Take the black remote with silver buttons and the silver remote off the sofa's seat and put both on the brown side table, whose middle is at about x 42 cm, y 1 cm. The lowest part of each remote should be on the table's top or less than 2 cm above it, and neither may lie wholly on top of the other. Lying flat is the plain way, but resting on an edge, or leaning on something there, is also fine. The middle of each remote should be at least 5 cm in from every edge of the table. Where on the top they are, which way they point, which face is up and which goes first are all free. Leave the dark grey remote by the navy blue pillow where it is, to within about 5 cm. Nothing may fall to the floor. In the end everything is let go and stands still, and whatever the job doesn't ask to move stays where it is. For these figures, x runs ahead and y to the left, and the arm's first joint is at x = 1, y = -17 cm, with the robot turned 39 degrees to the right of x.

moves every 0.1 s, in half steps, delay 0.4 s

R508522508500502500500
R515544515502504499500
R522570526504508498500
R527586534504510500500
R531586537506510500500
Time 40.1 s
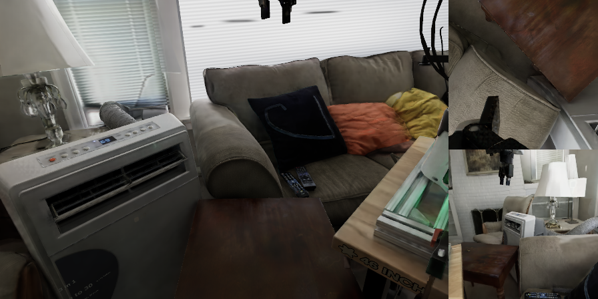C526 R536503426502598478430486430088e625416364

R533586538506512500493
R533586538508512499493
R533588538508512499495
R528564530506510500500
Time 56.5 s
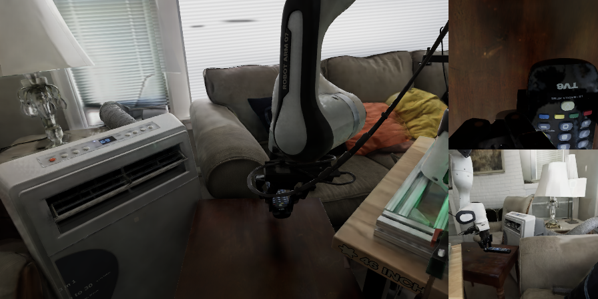C526 R531610378495600504400495503049e562445369

R464556481501506497490
R479554487
R489550494
R494542496
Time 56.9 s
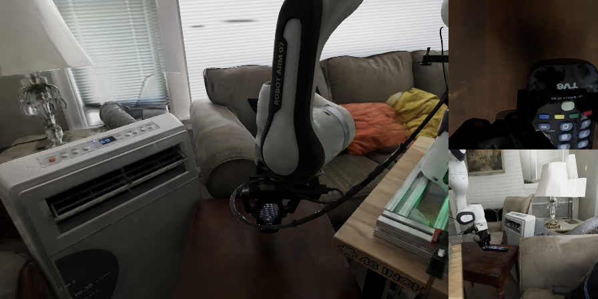C526 R521614369495600505400495503049e559450357

R497532497
R497524497
R497518497
R497514497
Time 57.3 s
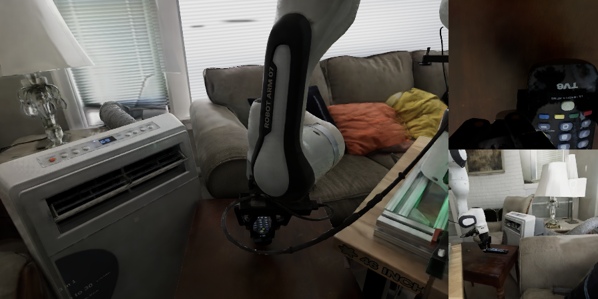C526 R519621368496600505400496503049e555456354

R497512497
R497508499501502502521
R497504499501502502521
R497502499501502502521
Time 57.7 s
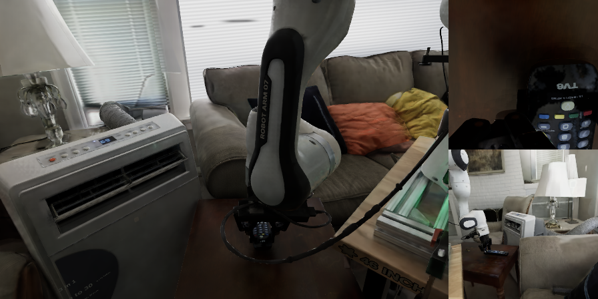C526 R519624368497600505400497504049e553459354

R499502498501502502515
R501502497501502502506
R503502497
R504504498
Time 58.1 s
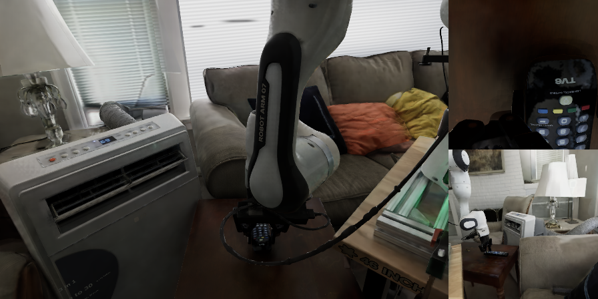C526 R518625368497600505400496504059e552460355

R504502500
hold
hold
hold
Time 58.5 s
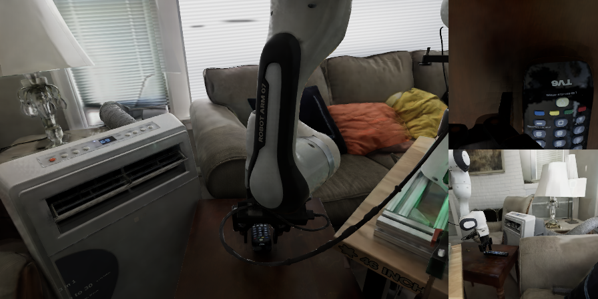C526 R518625367496600505400495505070e552460356

hold
R503480503
R507462506
R522438527
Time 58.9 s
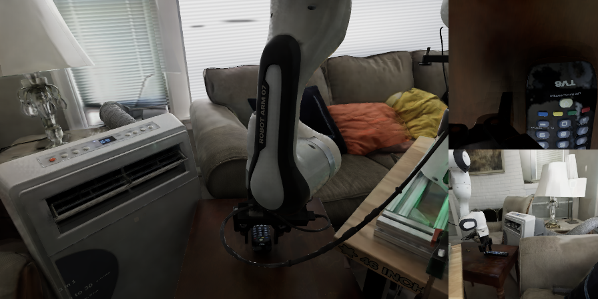C526 R518626367496600505400495505070e552460356

R538416549
R550416568
R559422579
R563434582497494497500
R551450563497492497500
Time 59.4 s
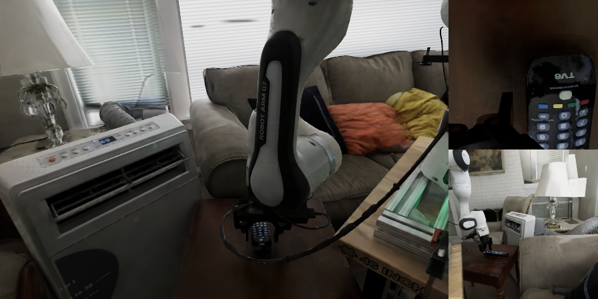C526 R520622370495600506400495507070e554457358

R549458560497492497500
R548464558497490499500
R553468564496490500500
R545472555496490500500
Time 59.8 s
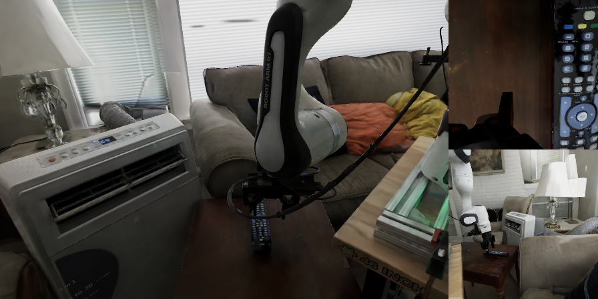C526 R526615381496600506400495509070e558450365

R546474563496492500500
R546476567497492499500
R550476572497492499500
R543480556497490499500
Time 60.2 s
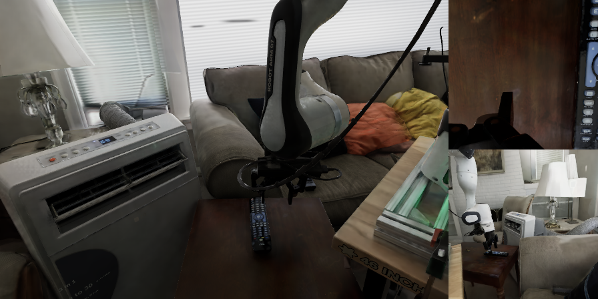C526 R534612392497600505400496508070e561447377

R545482559497490499500
R543484562497490499500
R549484570497490499500
R542486558498492501500
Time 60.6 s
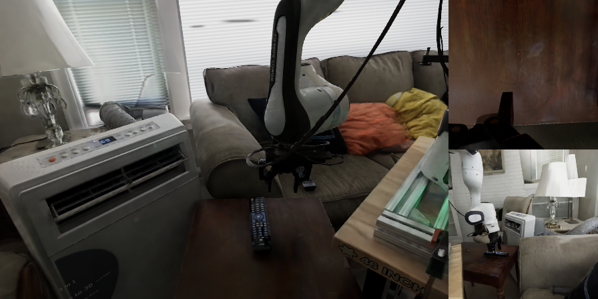C526 R540611403497600505400497509070e565445387

R544488564497492499500
R543490566497492499500
R546490574497490499500
R540492559496492500500
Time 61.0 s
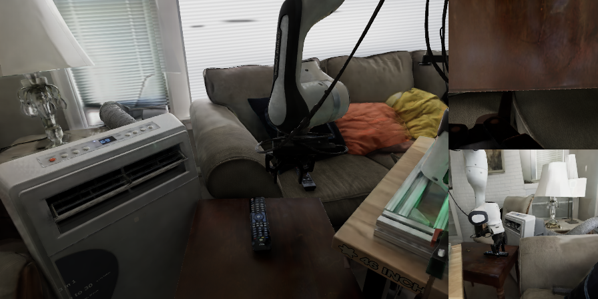C526 R545611412498600504400497508070e569445394

R541494565495492498500
R542498569495492498500
R543500575495490498500
R535500561493492499500
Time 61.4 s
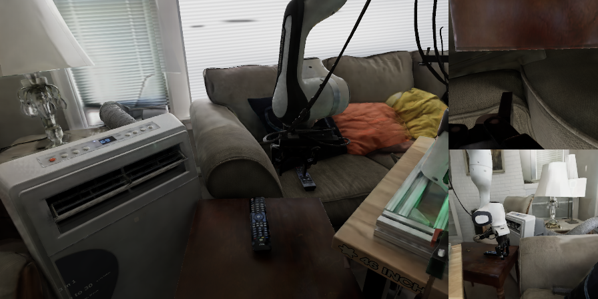C526 R551611422498600504400497508070e574445401

R536506565492492497500
R538510569492492497500
R541514576492492497500
R533516562492492497500
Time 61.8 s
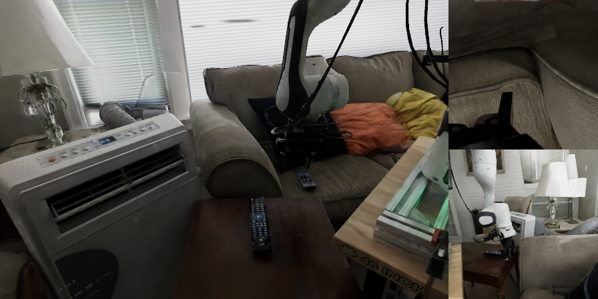C526 R558611434498600505400498507070e579445408

R536522565492492497500
R538526569492492497500
R539528577492490497500
R534524564492492497500
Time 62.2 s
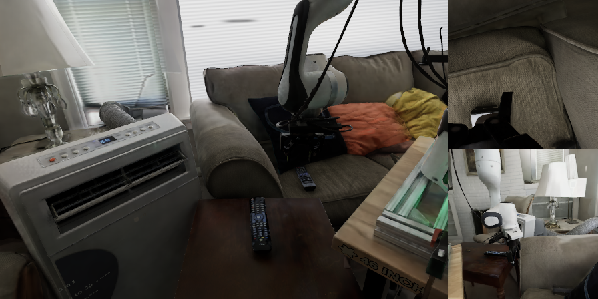C526 R562611444498600504400498507070e582445412

R535528568493492499500
R536530570493492499500
R539534577492490497500
R534530566492492497500
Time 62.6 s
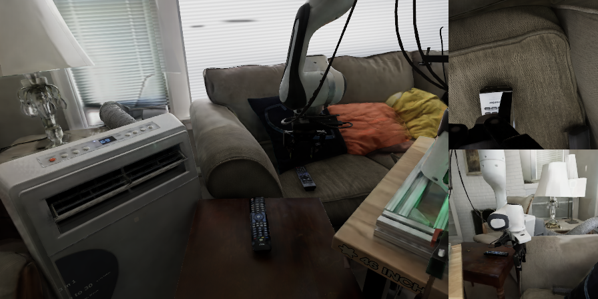C526 R567614454499600503400499507070e585448417

R535536568494492496500
R533542568494492496500
R536548574494490496500
R531542563494490496500
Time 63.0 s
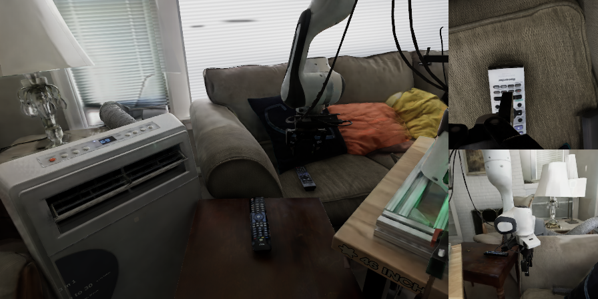C526 R573617466499600502400499507070e588452423

R533550562493492499500
R533556562493492499500
R531558563495492498500
R525548548495492498500
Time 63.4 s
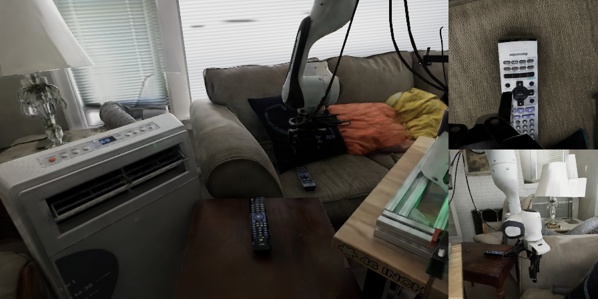C526 R577622476499600502400499507070e590458428

R518548538495490498500
R514546527495490498500
R512544523495490498500
R510540519495492498500
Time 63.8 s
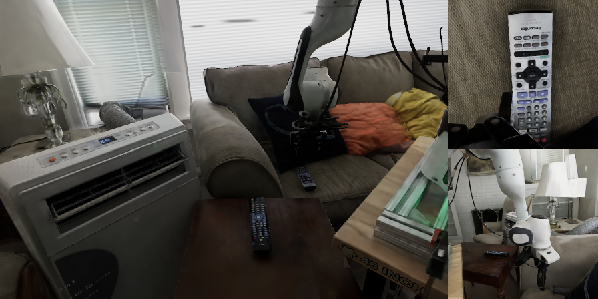C526 R581628484499600502400499507070e592465433

R511534515495492498500
R509530511493492499500
R508526508493490499500
R507524506493490499500
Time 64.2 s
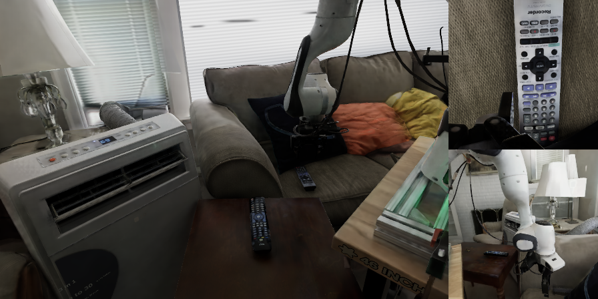C526 R582634488499600502400499507070e593471436

R506524504495490498500
R505524502495490498500
R504518500495492498500
R504512500495492498500
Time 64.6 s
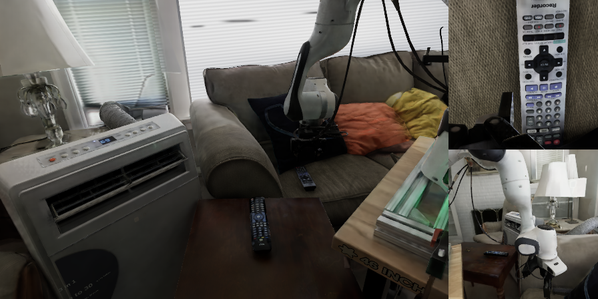C526 R583638489499600502400499507070e593474437

R504506500495492498500
R504502500495492498500
R504502500495492498500
R504502498495492498500
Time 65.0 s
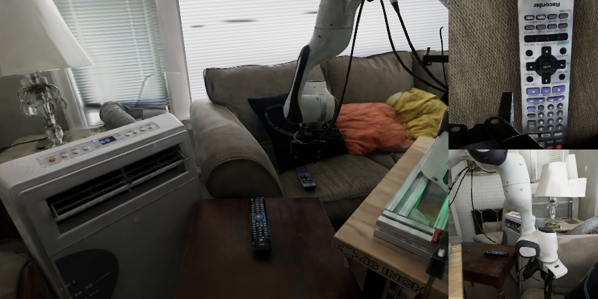C526 R583640490499600502400499507070e593477438

R506502500495492498500
R506502500497494497500
R506502500
R502500499
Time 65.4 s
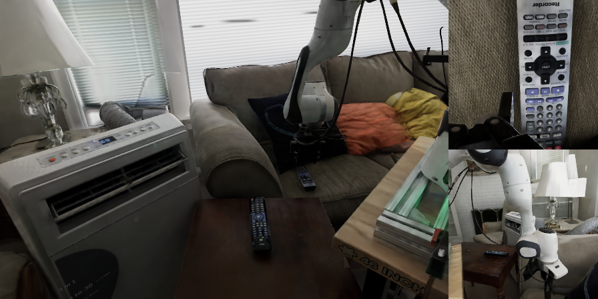C526 R583641490499600501400499506070e593477438

hold
hold
hold
hold
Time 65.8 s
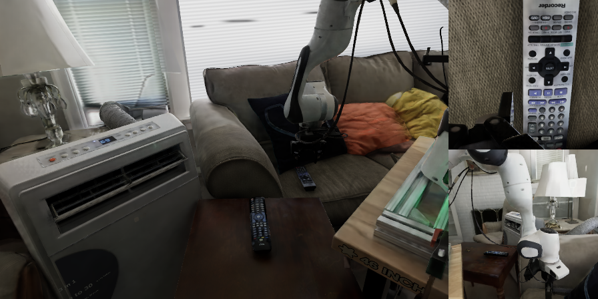C526 R584641490500600499400500503070e593477438

hold
hold
hold
hold
hold
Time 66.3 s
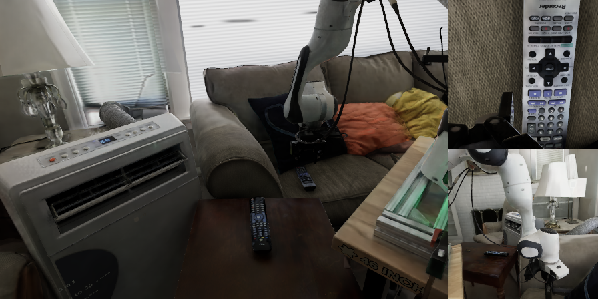C526 R583641490501600499400501502070e593478438

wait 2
R500524500
R499548503501500502500
R499570503501498502500
R498584505
R495582509
R495574513
R492558516
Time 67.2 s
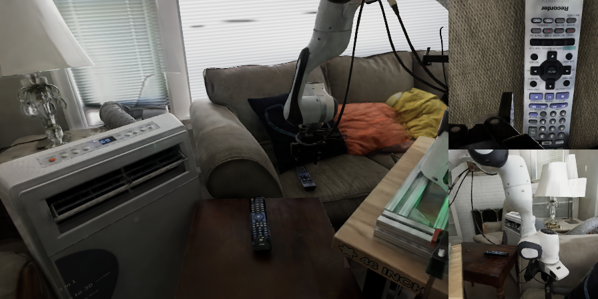C526 R584643489501600499400501502070e592480438

R492548516504498505500
R492536516504498505500
R493530514504498505500
R492524512504498505500
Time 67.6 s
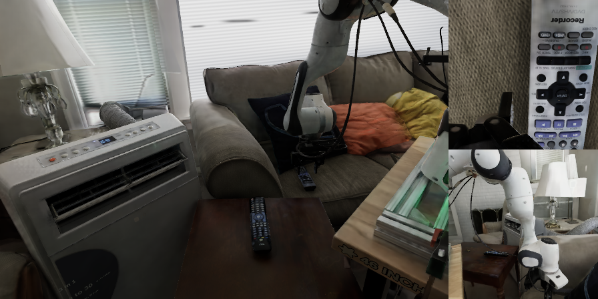C526 R584655488502600497400502502070e592490440

R494520511504498505500
R493514509504498505460
R495510509504498505460
R495506509504500505460
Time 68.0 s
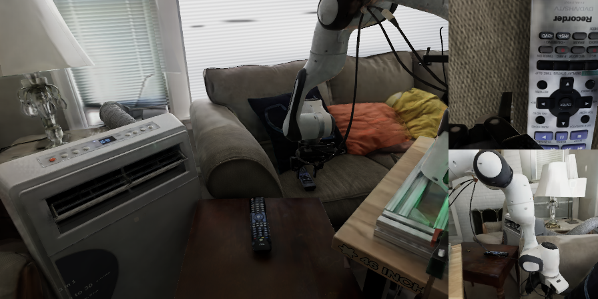C526 R584659489502600498400502501070e592494440

R495504509504500505460
R495504509504500505460
R495504509504500505460
R494504507503498503460
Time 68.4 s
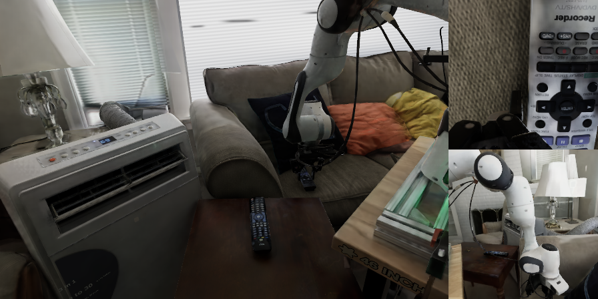C526 R584660489502600498400502501054e592496440

R496504506
R496504506
R496504506
R498504505
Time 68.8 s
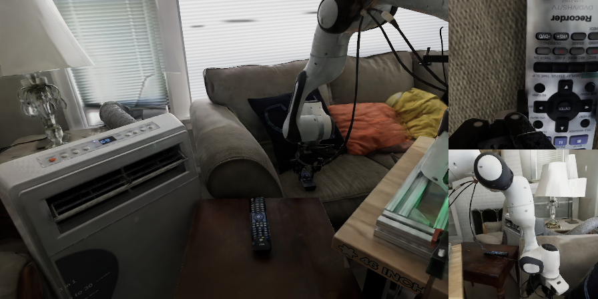C526 R584660489502600498400502501050e592496440

R499488503
R500474500
R500446496
R501420491
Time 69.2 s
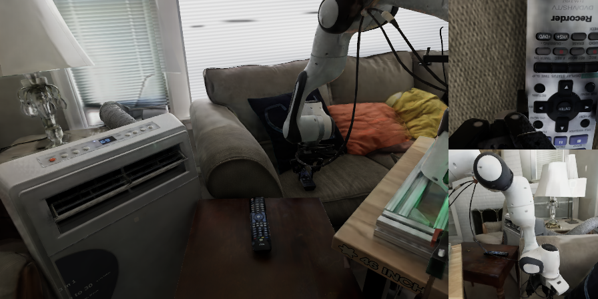C526 R584660490501600499400501501050e593496440

R500382480
R499352472
R499334461
R501364461
